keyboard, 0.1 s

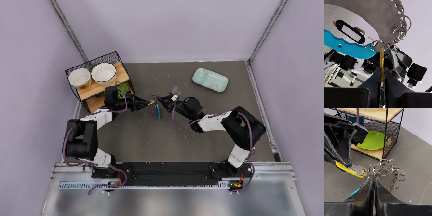R -36 778 489, -84 -7 53, 54 -5 84, 2. L -97 784 473, 91 26 34, 4 -84 55, 4. Camera 960, -3 87 49, 100 3 0

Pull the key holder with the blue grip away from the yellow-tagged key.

R> x2 L> x4
